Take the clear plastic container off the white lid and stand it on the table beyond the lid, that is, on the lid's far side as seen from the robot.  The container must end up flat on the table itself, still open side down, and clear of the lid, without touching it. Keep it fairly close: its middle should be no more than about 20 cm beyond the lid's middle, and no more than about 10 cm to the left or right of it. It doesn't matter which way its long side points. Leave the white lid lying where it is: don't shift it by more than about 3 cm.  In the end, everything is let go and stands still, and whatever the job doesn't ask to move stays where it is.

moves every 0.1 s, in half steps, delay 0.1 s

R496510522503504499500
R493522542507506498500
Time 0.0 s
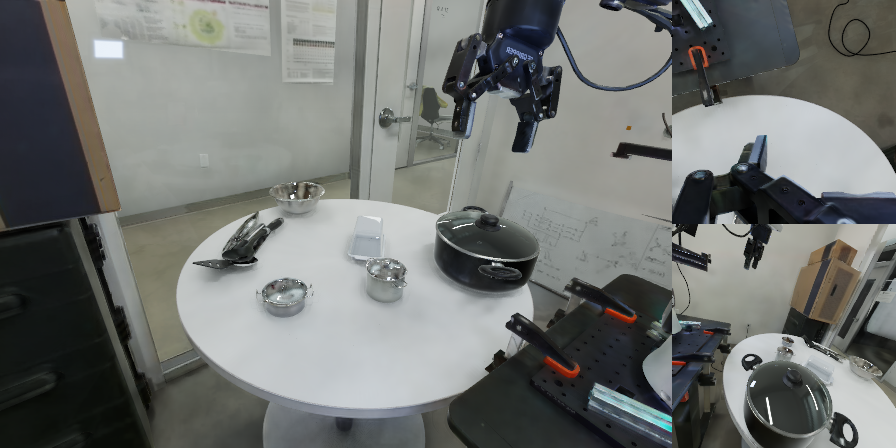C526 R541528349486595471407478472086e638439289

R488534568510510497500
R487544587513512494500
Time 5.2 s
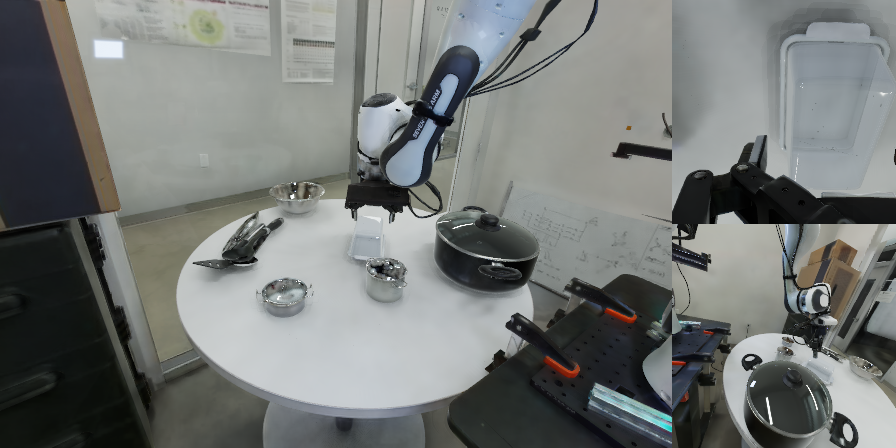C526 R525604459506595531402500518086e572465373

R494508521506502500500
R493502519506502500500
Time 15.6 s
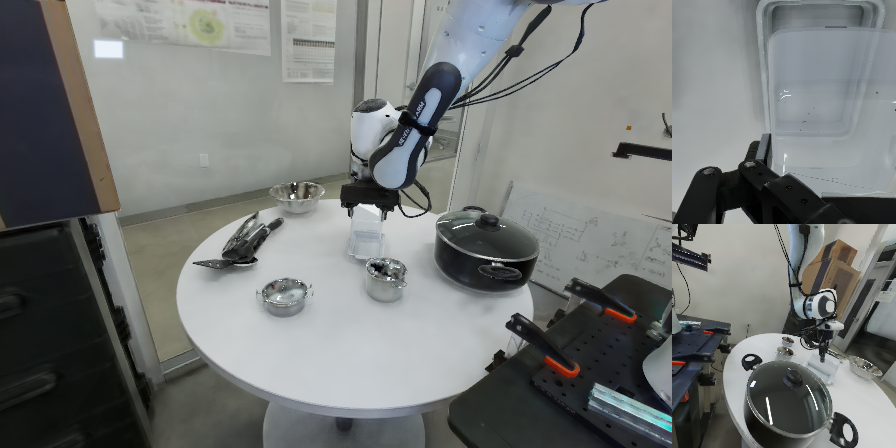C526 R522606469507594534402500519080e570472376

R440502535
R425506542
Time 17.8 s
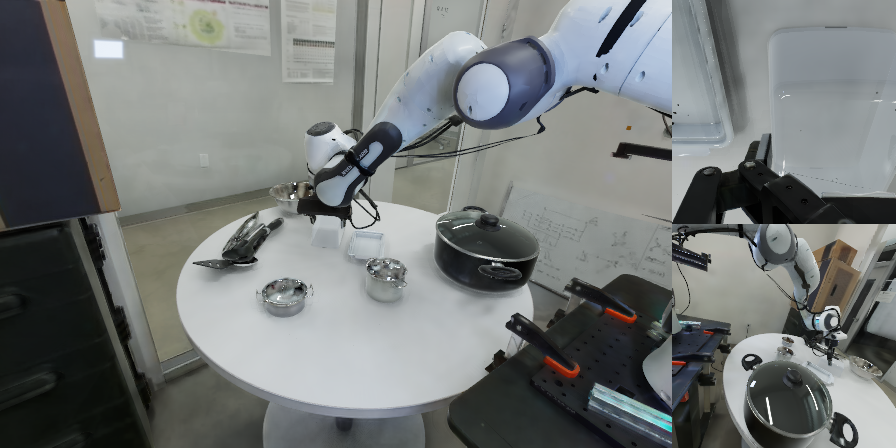C526 R495621485506593536402499518080e562510382

R506510496494502500490
R506510496494502500490
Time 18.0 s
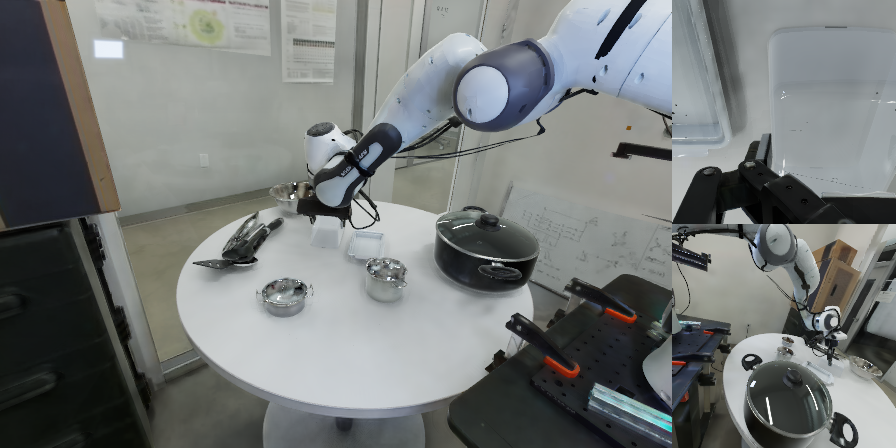C526 R495621486506593537402499518080e562510382

R507510494494502500490
R507510494494502500490
R507510494494502500490
R507510494494502500490
R506510496494502500490
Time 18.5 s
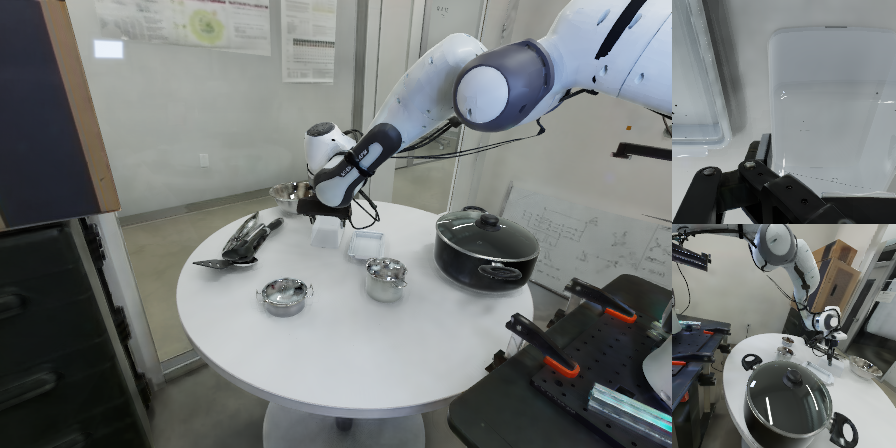C526 R495621485506593536402499519080e562510382

R506510496494502498490
R506508496
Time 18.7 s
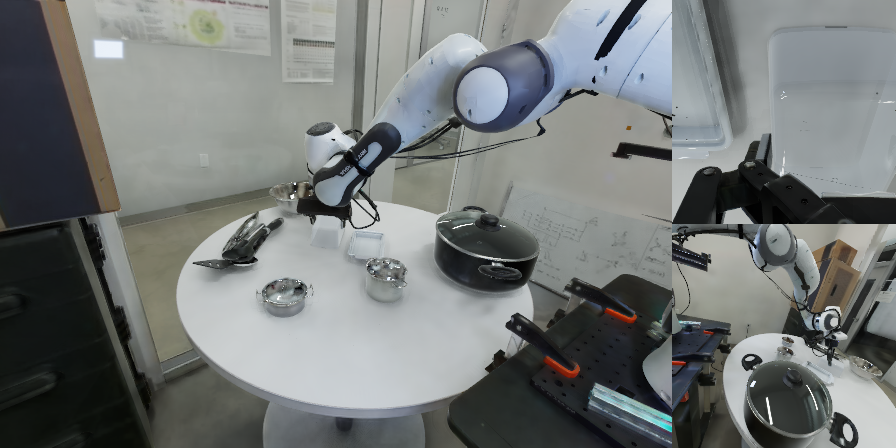C526 R495621485506593535402499519080e562511382

R505508498
R503506497
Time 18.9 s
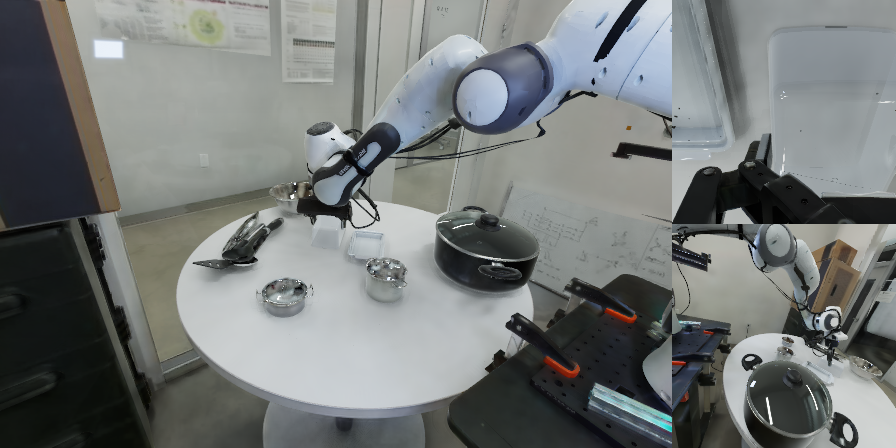C526 R495621485507594534402500520080e562511382

R503506497
R503504497
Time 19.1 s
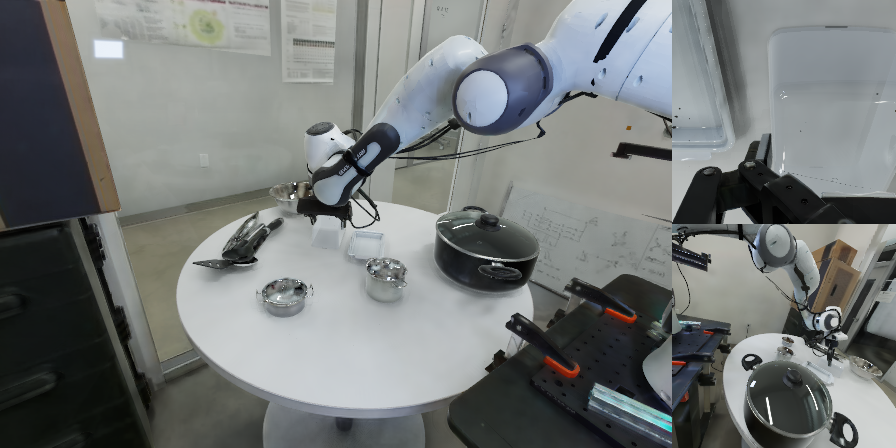C526 R495621485507594534402500520080e562511382

R503504497
R503504497497500501514
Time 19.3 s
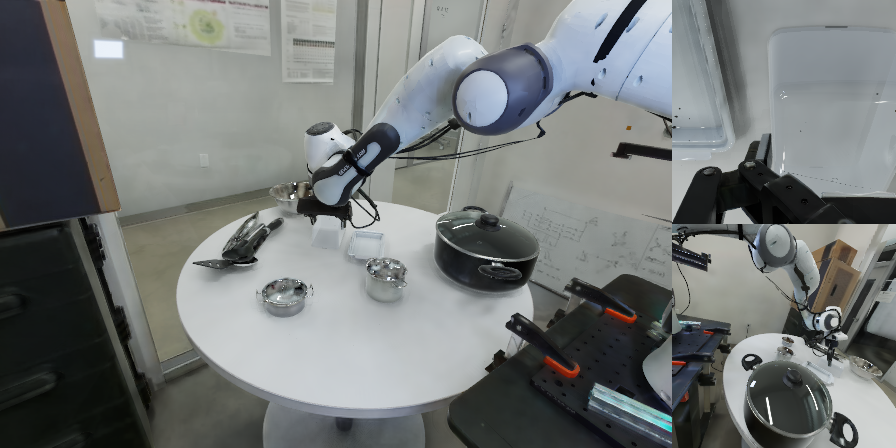C526 R495621485507594534402500520080e562511382

R503504497497500501507
R503504497497500501507
